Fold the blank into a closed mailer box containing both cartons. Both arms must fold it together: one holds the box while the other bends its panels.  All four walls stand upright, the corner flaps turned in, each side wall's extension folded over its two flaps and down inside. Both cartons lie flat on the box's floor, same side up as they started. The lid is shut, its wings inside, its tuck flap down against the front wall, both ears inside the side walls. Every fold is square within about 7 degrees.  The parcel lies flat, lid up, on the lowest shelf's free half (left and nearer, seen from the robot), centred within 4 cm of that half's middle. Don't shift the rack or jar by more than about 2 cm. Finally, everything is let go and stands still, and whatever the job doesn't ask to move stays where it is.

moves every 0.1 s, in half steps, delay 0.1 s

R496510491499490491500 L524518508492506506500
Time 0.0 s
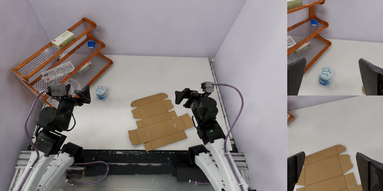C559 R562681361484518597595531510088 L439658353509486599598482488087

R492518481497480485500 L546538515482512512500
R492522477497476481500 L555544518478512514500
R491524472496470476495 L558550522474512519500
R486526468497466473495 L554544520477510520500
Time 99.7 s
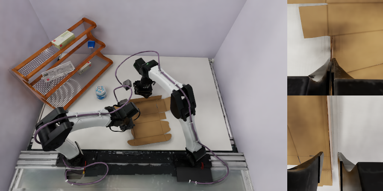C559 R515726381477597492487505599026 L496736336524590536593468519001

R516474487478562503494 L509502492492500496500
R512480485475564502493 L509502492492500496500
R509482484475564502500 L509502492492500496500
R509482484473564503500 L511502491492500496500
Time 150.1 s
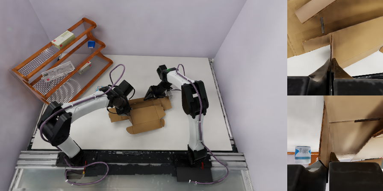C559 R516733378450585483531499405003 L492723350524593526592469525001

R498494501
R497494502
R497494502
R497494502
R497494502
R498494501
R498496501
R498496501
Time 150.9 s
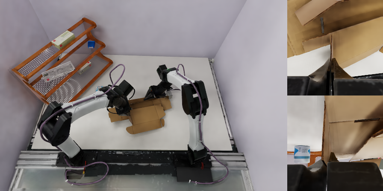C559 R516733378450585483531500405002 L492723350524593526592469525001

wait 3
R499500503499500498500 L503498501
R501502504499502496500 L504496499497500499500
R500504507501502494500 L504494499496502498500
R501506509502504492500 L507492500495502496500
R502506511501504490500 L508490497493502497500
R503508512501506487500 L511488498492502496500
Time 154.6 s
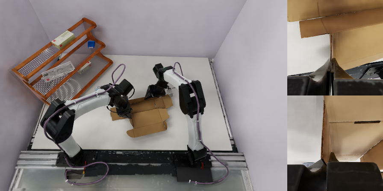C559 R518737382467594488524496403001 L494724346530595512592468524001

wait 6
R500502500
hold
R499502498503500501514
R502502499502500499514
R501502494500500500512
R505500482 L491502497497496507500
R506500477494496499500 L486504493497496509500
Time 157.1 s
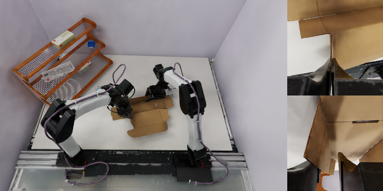C559 R518737381468594487524495403028 L494724346531594512591467523001

R516430521
R522430519
R534422504506498501500
R544412490508494502500
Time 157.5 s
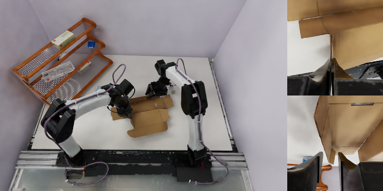C559 R520729383468594488525496403028 L494724346531594512591467523001

R544426480517480501500
R541446482524470501500
R537474483529460500500
R537500480528456496500
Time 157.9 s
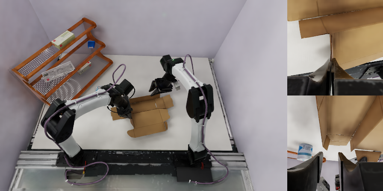C559 R525716379466594493534505406028 L494724346531594512591467523001

R541508485530454495500
R539502493537454497500
R537494502542454498505
R537494505545454499505
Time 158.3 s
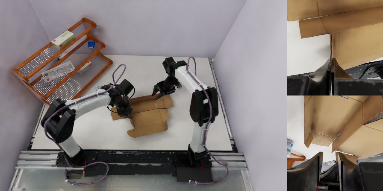C559 R529716373468595494554513417028 L494724346531594512592467523001

R536494507545454499505
R534498508542454498500
R534498508542454498500
R534498508542452498500
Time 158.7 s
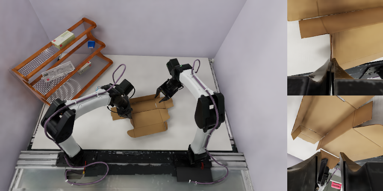C559 R534714369467594503571527435033 L494724346531594512592467523001

R533498507545452499500
R532496508545452499500
R532494508545452499500
R528494510543452500500
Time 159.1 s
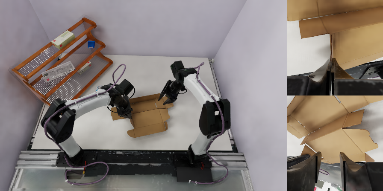C559 R538713365465593510583536458033 L494724346531594512592467523001

R528494510543452503505
R527494508543452503505
R524494508541454504505
R519494511538458503500
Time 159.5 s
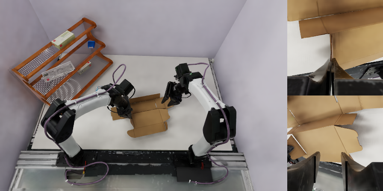C559 R543711361462591516590541483038 L494724346531594512592467523001

R515494516534464504500
R509498521526476502500
R509498521524478503500
R508498519524478503500
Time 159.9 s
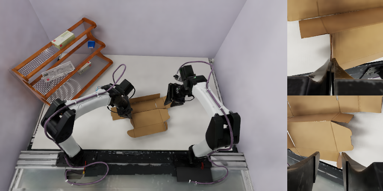C559 R545710359458589519591542503039 L494724346531594512592467523001

R511496517525478505500
R511496517525478505500
R506496520521484503500
R502498525517490503500
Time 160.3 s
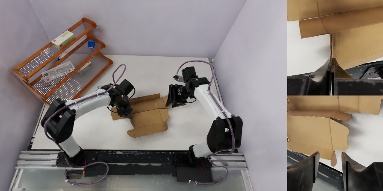C559 R547710358456587521589542515039 L494724346531594512592467523001

R499500527512494504500
R497502528509498503500
R499502527509500503500
R499502527508500504500
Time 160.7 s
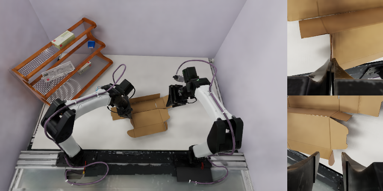C559 R548709358455587522589541520039 L494724346531594512592467523001

R498502526508500504500
R498504518
R498506511
R498506504
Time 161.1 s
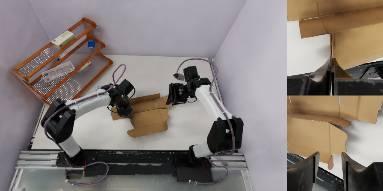C559 R547709361453585525588542522039 L494724346531594512592467523001

R500506500
R501504497
R501502497
hold
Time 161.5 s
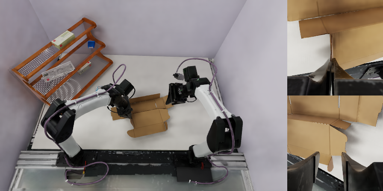C559 R547710361453584525588542522039 L494724346531594512592467523001

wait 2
R498504468503502491500
R498508439511502483500
R496508414516502477500
R495492438518502481500
R497490449523506480492
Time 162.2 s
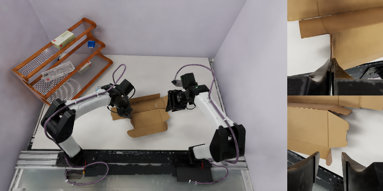C559 R547712351457587525590537525039 L494724346531594512592467523001

R502502448521510477492
R501514425520510472494
R502502448517510479500
R505506471517516479500
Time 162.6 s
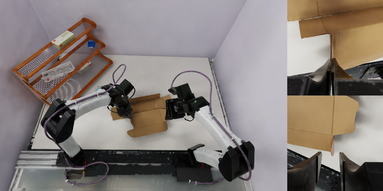C559 R544713340464588532591526531032 L494724346531594512592467523001

R504522485512518478500
R507526488508516480500
R503510498508514487500
R504506517513516494500
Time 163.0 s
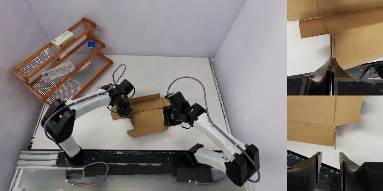C559 R544717334473590535594516531032 L494724346531594512592467523001

R502514521511514495500
R498526518511510495500
R494526516509508496500
R492520517509508496500
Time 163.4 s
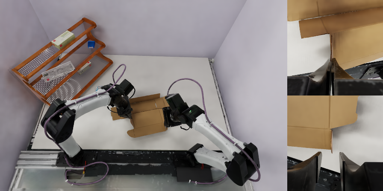C559 R544720335477590537595513528032 L494724346531594512592467523001

R492514520511508498500
R492510520511508498500
R492512517511506498500
R494512516508506497500
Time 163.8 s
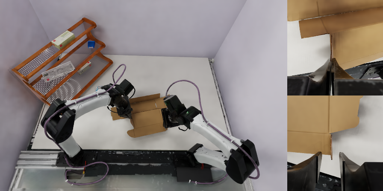C559 R544724336478590538595512528032 L494724346531594512592467523001

R496508515508506497500
R496502512510508493489
R496498512512508489489
R497496509512508485482
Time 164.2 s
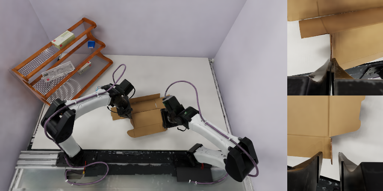C559 R543726336479590538595511528025 L494724346531594512592467523001

R501496512511510483489
R502492513512512482482
R501486516513512484489
R499480517514512488495
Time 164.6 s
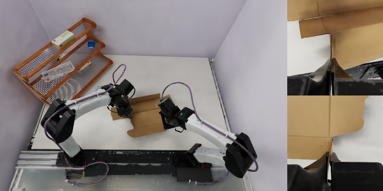C559 R543728335486591539596503527003 L494724346531594512592467523001

R498478516512508492500
R500478514509506496500
R499478513509506496500
R499478513509506496500
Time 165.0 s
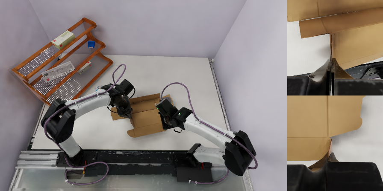C559 R543728336489591541597500526001 L494724346530594513592467523001

R499480513508504497500
R501486512507504500500
R499492510506504501500
R501494509506504501500
